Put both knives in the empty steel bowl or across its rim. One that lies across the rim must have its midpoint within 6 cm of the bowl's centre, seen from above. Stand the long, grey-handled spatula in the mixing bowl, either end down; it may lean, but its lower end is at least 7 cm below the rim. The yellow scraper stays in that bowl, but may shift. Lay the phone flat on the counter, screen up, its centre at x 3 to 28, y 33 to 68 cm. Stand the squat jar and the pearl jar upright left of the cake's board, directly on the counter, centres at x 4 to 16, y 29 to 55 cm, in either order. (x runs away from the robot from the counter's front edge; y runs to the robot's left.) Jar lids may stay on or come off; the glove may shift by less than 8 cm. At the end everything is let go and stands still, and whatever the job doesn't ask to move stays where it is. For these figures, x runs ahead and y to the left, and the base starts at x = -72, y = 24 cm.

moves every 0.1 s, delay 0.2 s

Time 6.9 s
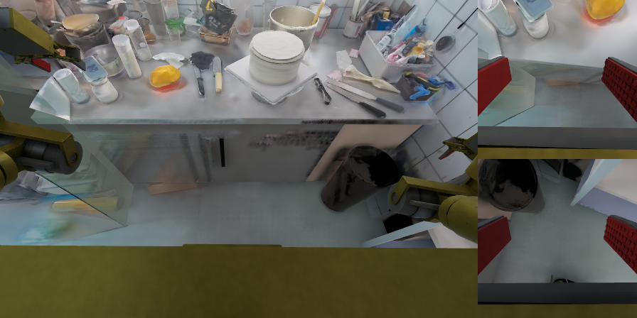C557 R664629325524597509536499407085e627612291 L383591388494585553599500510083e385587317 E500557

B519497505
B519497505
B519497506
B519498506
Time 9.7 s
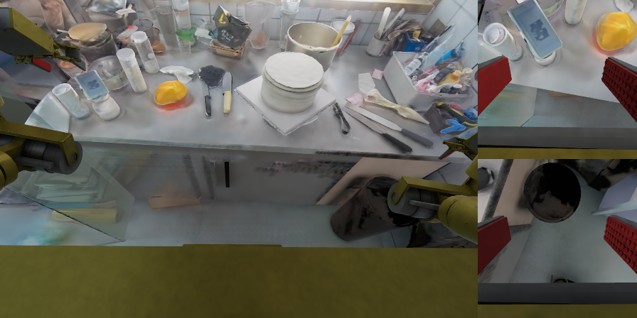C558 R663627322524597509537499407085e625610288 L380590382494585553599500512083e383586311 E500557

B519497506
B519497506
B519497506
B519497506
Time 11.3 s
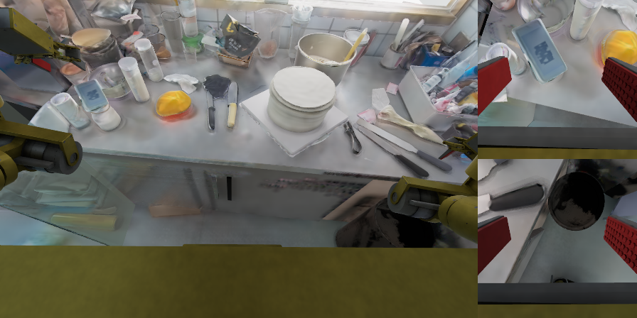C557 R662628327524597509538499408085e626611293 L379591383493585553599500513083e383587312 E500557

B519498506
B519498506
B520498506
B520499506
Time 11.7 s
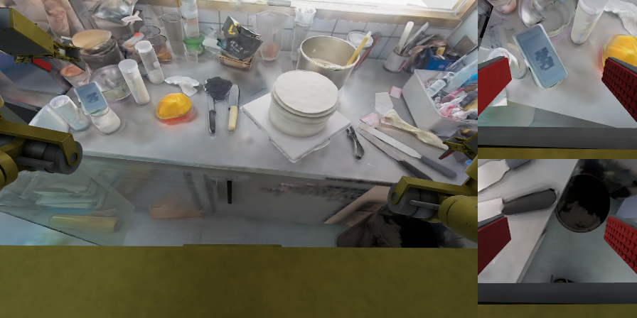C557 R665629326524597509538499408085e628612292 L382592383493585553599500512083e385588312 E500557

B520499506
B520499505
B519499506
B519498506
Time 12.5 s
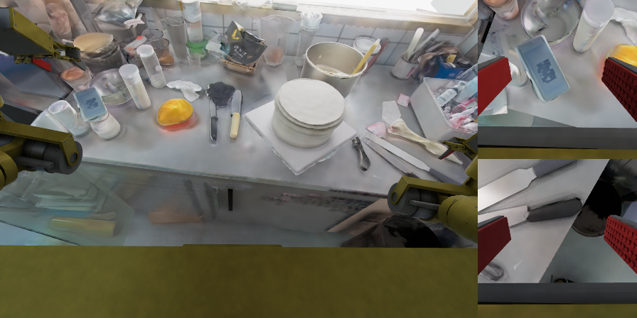C558 R664632324524597509538499407085e627615290 L381595382493585553599500512083e384591311 E500557

B519499505
B520499505
B520499506
B520499506
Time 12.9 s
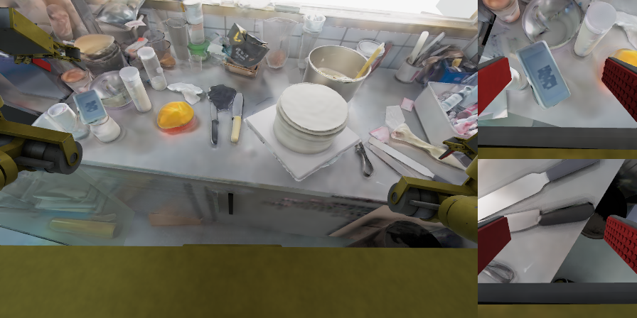C557 R662632330524597509537499407085e625615296 L380595389494585553599500512083e382591318 E500557

B520498506
B519498506
B519498506
B519499506
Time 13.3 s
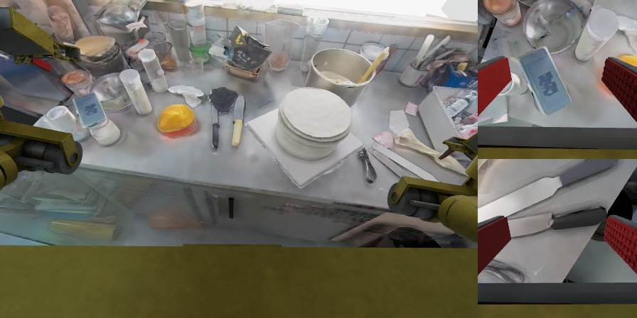C557 R661631323524597509537499407085e624614289 L378594383494585553599500511083e381590312 E500557

B519499506
B519499505
B520499505
B520498506
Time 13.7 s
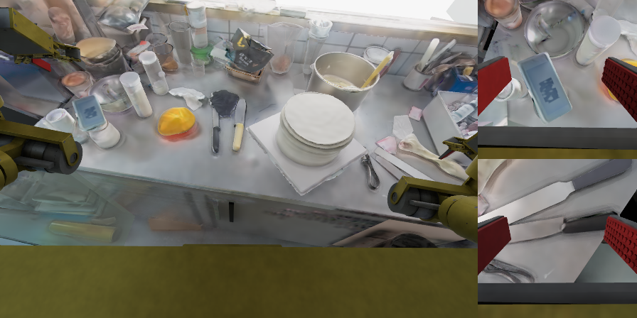C557 R664631326524597509537499407085e627614292 L382594385493585553599500512083e385590314 E500557

B515499504
B510499503
hold
hold
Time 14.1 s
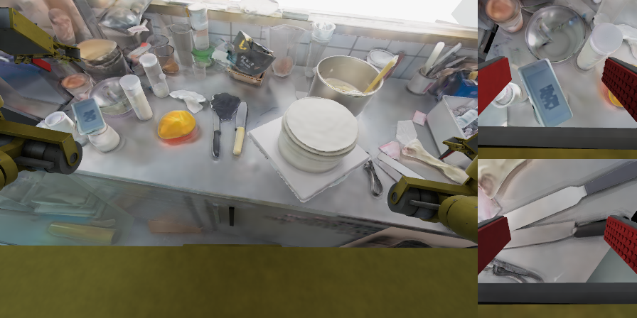C557 R666629324524597509538499408085e629612289 L383592381493585553599500512083e387588309 E500557

hold
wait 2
L499505498497497499500
L498510496495495498500
L496520492490490497500
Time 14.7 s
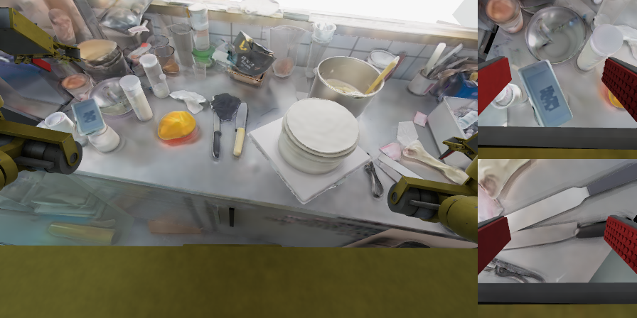C558 R665633326524597509537499407085e628616291 L382596384493586551599500513083e386591314 E500557

L494529488485485495500
L493538485481481494500
L492544482478478493500
L493545487483483494500
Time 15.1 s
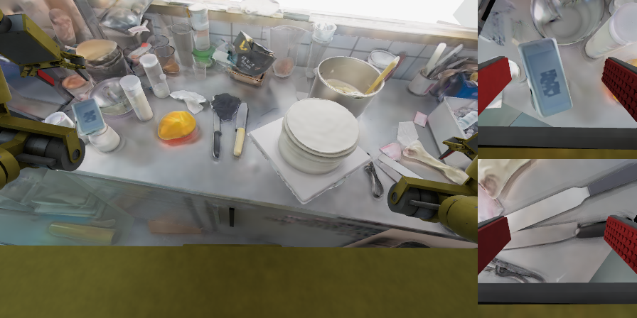C558 R665633326524597509537499407085e628616291 L379608379490595530594498535083e388590314 E500557

L494542493489489496500
L496531497495495498500
L498520500
L499509501
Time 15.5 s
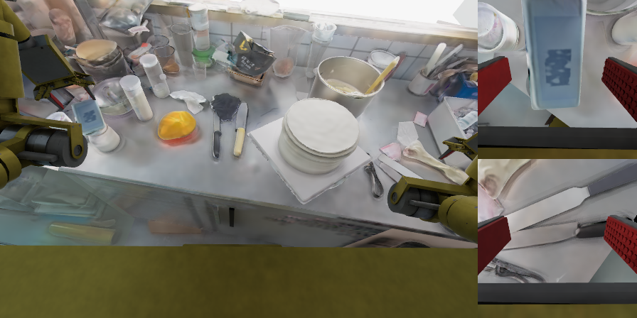C558 R665633326524597509537499407085e628616291 L377624376493599511586500551083e389590314 E500557

L500503500
hold
hold
hold
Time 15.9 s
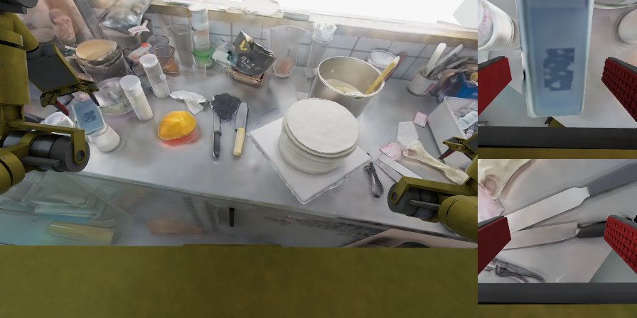C558 R665633326524597509537499407085e628616291 L377627376493599511586500551083e389593313 E500557

L500502502
L501505504
L500508503
L499510502
L499513501
L499514501
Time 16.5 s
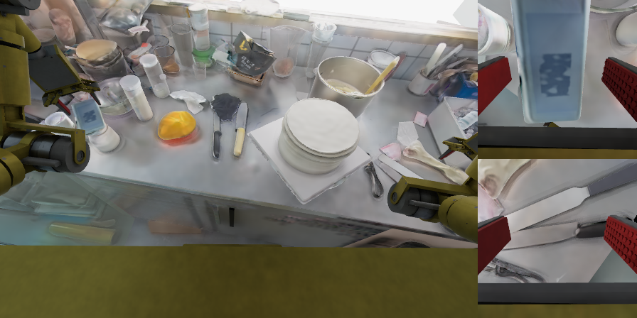C558 R665633326524597509537499407085e628616291 L377629378493599512586500551083e389594313 E500557

L499512501
L500510501
L500506500500499500460
L500503500500499500460
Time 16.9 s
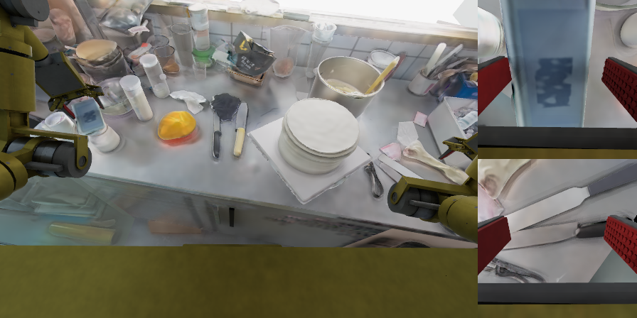C558 R665633326524597509537499407085e628616291 L377634378493599512586500551083e389596312 E500557

L500499500500499500460
L500502500500499499460
L500500500500500500460
L500500499500500500460
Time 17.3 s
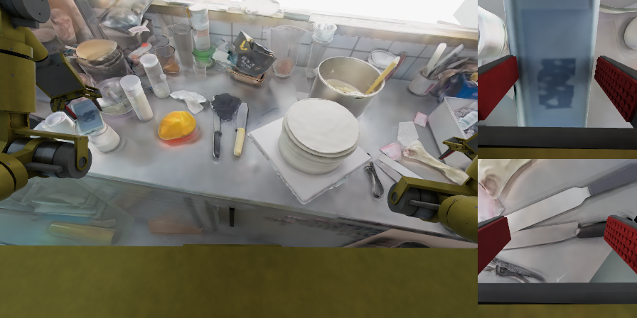C558 R665633326524597509537499407085e628616291 L376634378492599512585500552073e389596311 E500557

hold
hold
hold
hold
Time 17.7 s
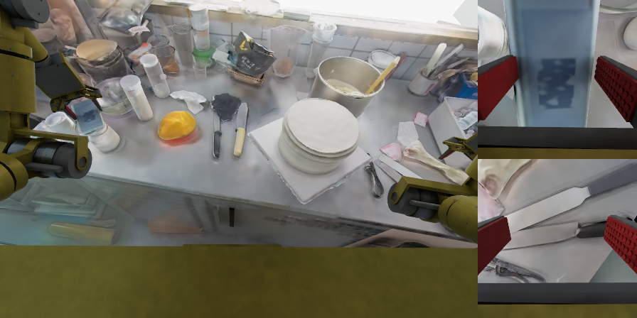C558 R665633326524597509537499407085e628616291 L376634378492599512585500552073e389596311 E500557

L501496500499500500514
L500492500
L499493499500500500510
L500496498501500500507
L500499498
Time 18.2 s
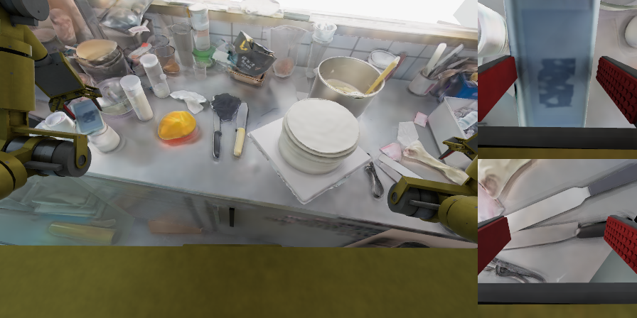C558 R665633326524597509537499407085e628616291 L376633377492599511585501552079e389596312 E500557

hold
hold
hold
hold
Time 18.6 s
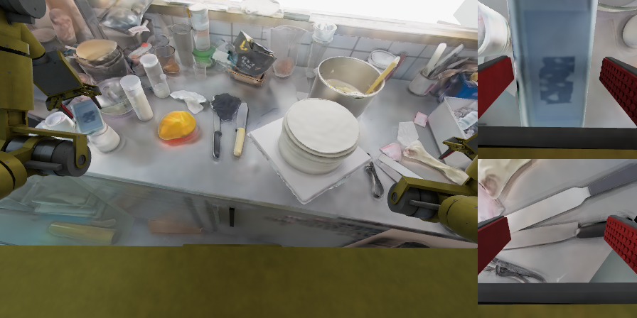C558 R665633326524597509537499407085e628616291 L376632377492599511586501552080e389595312 E500557

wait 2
L499501500
L499502500
L499502500
L499502500
L500502500
L500503500
L500503500
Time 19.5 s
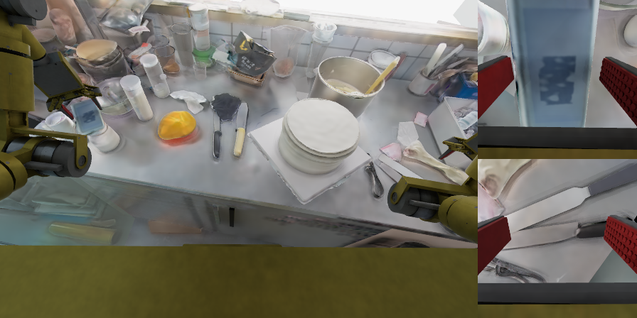C558 R665633326524597509537499407085e628616291 L376633377493599511586501552080e389596312 E500557

L499502500
L499502500
L500503500
L500503500
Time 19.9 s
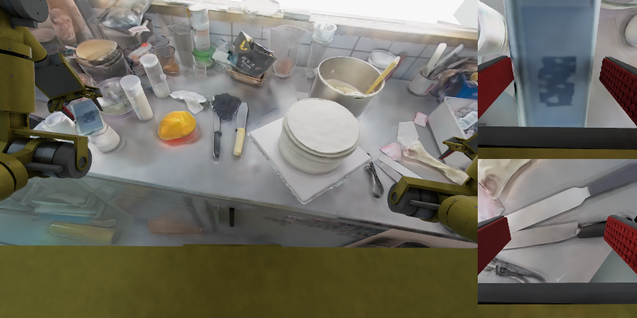C558 R665633326524597509537499407085e628616291 L376634377493599511586500552080e389597311 E500557

L500502501
L500502501
L499503500
L499503500
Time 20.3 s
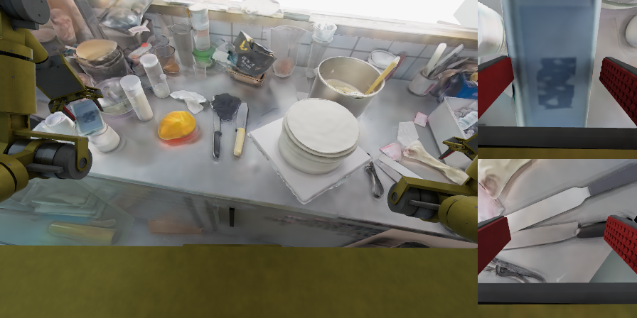C558 R665633326524597509537499407085e628616291 L376635377493599512586500552080e389597311 E500557

L500503500
hold
hold
hold
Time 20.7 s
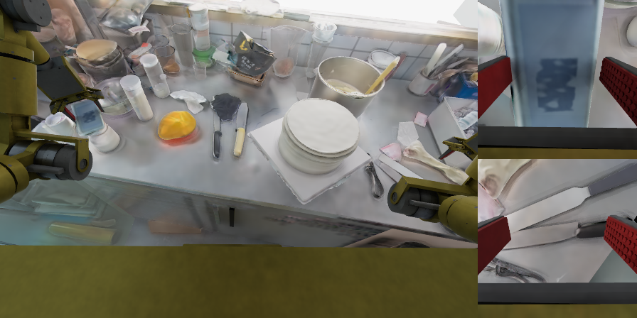C558 R665633326524597509537499407085e628616291 L376636377493599511586500552080e389598311 E500557

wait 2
L499502500
L499503500
L499502500500500500460
L500500500500500500460
L500498500500500500460
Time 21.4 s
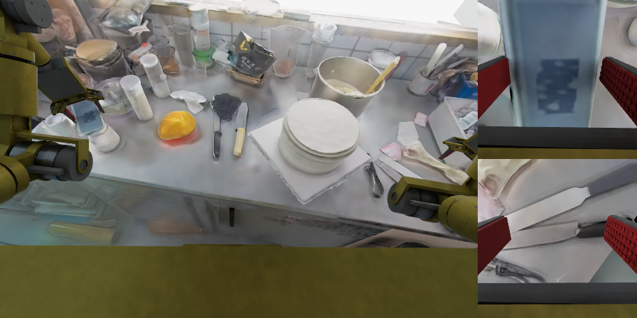C558 R665633326524597509537499407085e628616291 L376637377493599512586500552076e389598310 E500557

L498499500500499500460
L499499500500500500460
hold
hold
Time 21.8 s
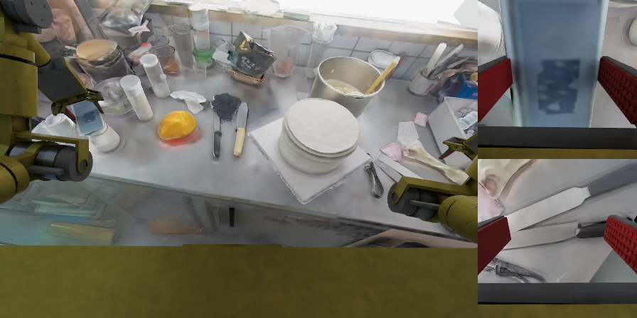C558 R665633326524597509537499407085e628616291 L376637377493599511586501552076e389598311 E500557

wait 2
L500494500
L500488500
L505481499
L510478497500501500490
L526486492500505500490
L540495487500507500490
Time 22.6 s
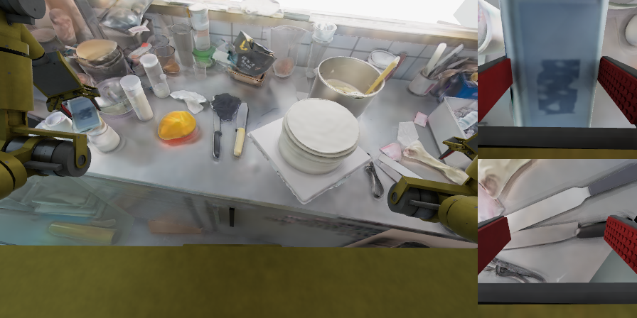C558 R665633326524597509537499407085e628616291 L377630376492599510586501551076e391596312 E500557

L553501482500509500490
L560503479500510500490
L560510480500510499490
L557516481500510499490
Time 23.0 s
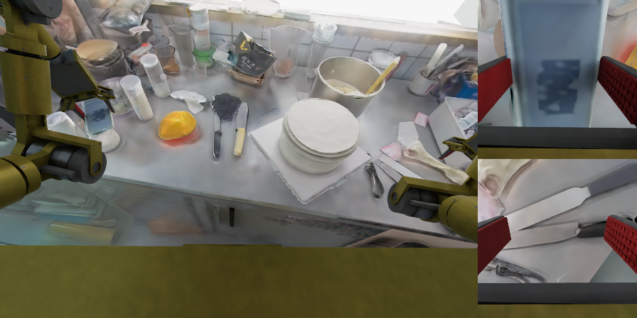C558 R665633326524597509537499407085e628616291 L398628369494599512591501540076e401600310 E500557

L543532485500507500490
L530545489500505500490e498533478
L514554493e483533477
L502557497
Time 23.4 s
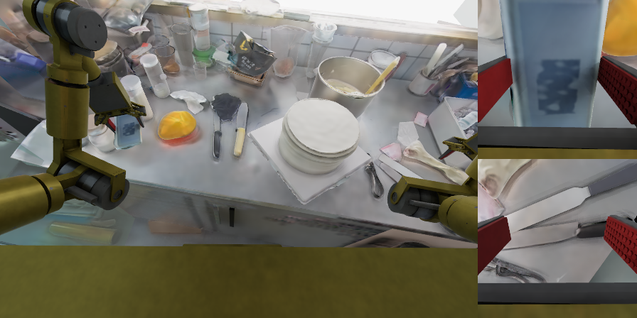C558 R665633325524597509537499407085e628616291 L417641363496599513595500530076e409609304 E500557

L498547497
L499535497
L500524499
L499518498e485507494
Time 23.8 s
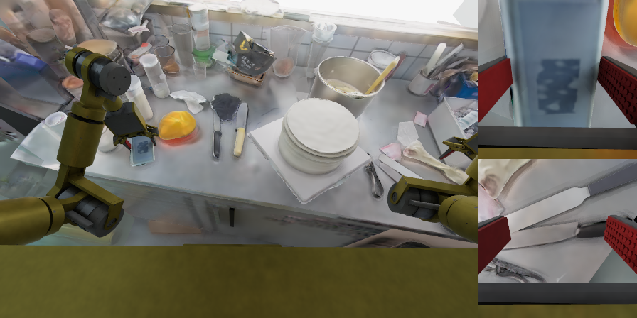C558 R665633326524597509537499407085e628616291 L418661362496599512596500530076e404620296 E500557

L499513499e484504497
L498510500
L500506500500500500514
L500503500500500500508
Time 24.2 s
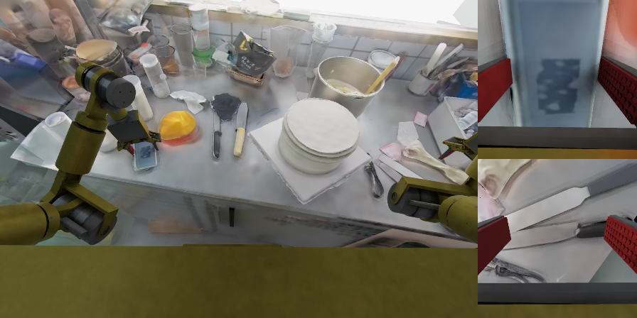C558 R665633326524597509537499407085e628616291 L418666362496599513596500529076e401622293 E500557

L500501500500500500507
L500500500500500500505e494500500
Le495500501
hold
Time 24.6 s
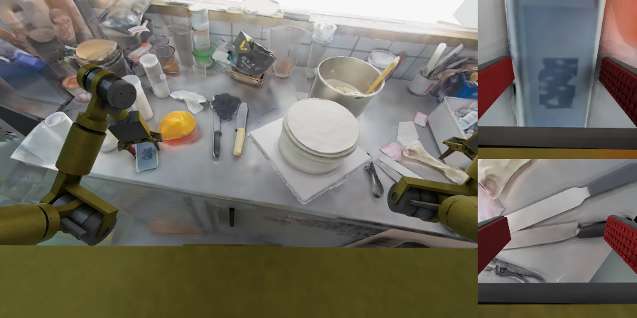C558 R665633326524597509537499407085e628616291 L418667362496599513596500530080e400622293 E500557

hold
hold
hold
R502500499500503500500 L500494500
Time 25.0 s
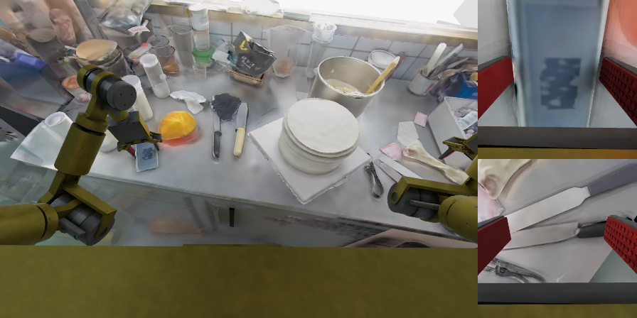C558 R665633326524597509537499407085e628615292 L417667362496599512596500530080e399622294 E500557

R504500499500507500500 L500487500
R508500497500515501492 L503476501
R512501495500522501492e488493512 L507466501502501500500
R516500494500528501486e486489515 L525471505506504501496
R516501494500533502492 L541481508509506502500e511495505
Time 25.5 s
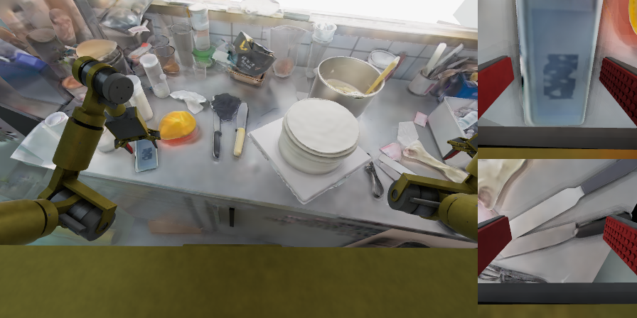C558 R669633324525597504516499401076e626614294 L418658362496599513596501529080e401620296 E500557

R519500493501535502488 L556487509511508502490e514498503
R519501493500534502492 L563489510513509502492
R519504493500534502484e497481514 L567490509513510502488
R519506492501533502490e497481514 L567490509513510502493
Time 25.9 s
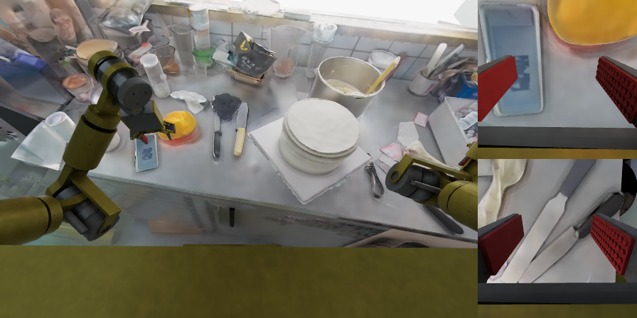C558 R676633321521597492466500406059e624608299 L440651366495595530598499519069e408617298 E500557

R516512492501527502493 L567490509513510502488e518491506
R514516493500522501500 L567490509513509503493e518489507
R511526493499512501500 L555499507509507502494
R508535493500504501500 L547508503505505501500
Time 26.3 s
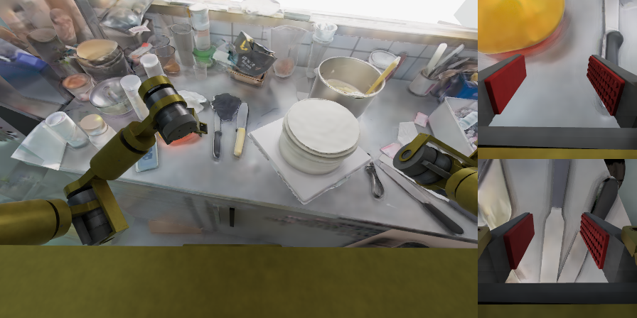C558 R683638318515598485431499428047e623604302 L468647370498588548600500506056e417616298 E500557

R504529494 L530510501502502501500
R502520496 L518508499
R501509498 L507505500
R500502499 L502502500
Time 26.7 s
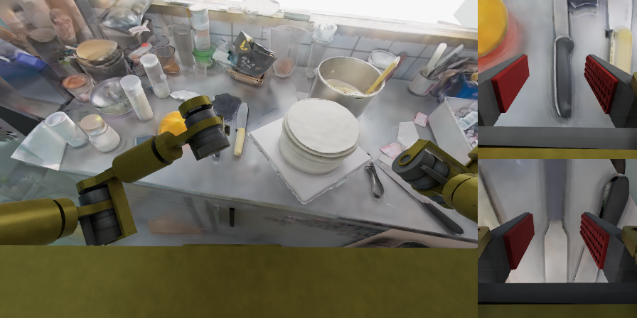C558 R686649316514598484428500431047e623608299 L482649372499585553600500501055e424613298 E500557

hold
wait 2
R501506499 L500507503
R502512498 L501513507500499500500
R503519496 L501517509500499500494
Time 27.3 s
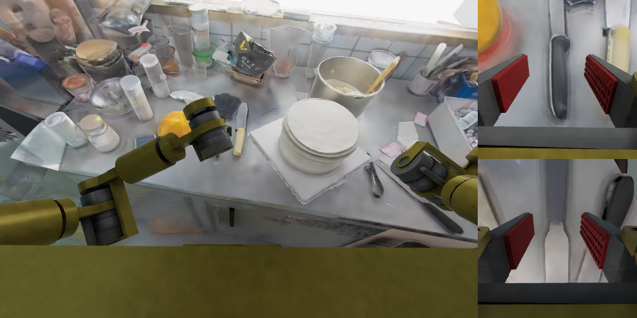C558 R686650316514598484428499431047e622609298 L483651372500585553600500501055e424613298 E500557

R504524495 L501519510500499500494
R503523495 L500520511500499500495
R502520496 L499520512
R502515497 L498515509
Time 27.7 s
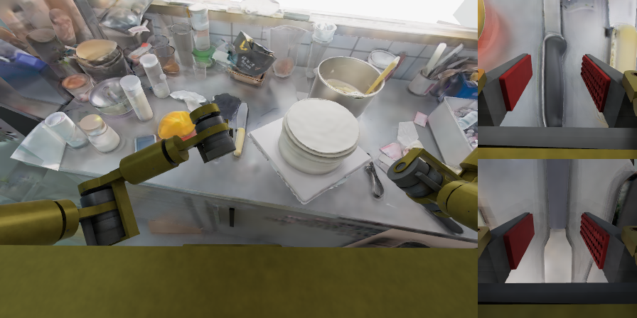C558 R688659314514598485428500431047e621613296 L485658376499585553600500502049e424614298 E500557

R501511498 L498511506
R500506499500501500460 L499506504500500500460
R500503499500501500460 L499503502500500500460
R501501499500500500464 L500502500500500500462
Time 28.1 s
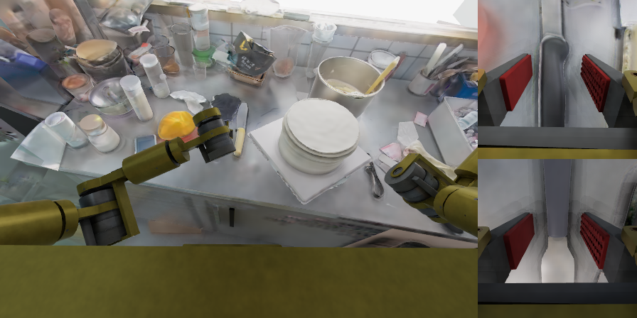C558 R689664313514598485427500431037e620615294 L484663379499585553600500502038e423614298 E500557

R500500500500500500480 L500501500500500500472
R500500500500500500480 L500500500500500500472
R500500500499500500480 L499501500500500500472
R500494500 L500496495497500500490
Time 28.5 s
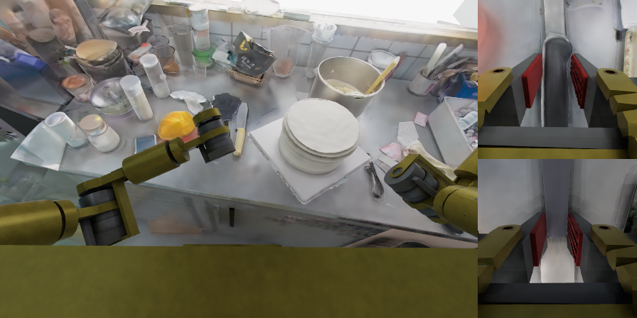C558 R689664313514598485427500432021e620615294 L484663380499585553600500502028e423614298 E500557

R500488500 L500491490495500500490
R500475500 L500485481492500500490
R500463500 L502480473490500500476
R502457501 L503481469491500499494
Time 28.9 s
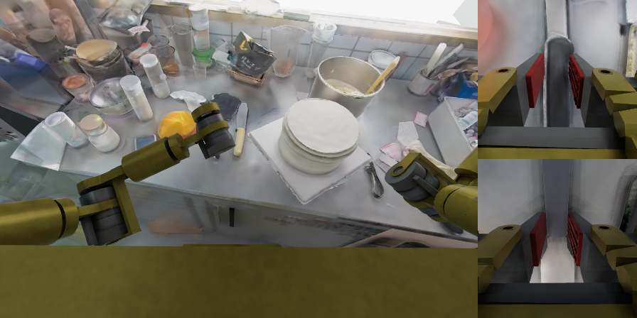C558 R688660313513598484427498432021e622613295 L483661375498589546600501503005e425613298 E500557

R502456502 L503485466493500499500e502496502
R500500500 L500500500500500500500
R500500500 L500500500500500500500
R497492498 L497498490
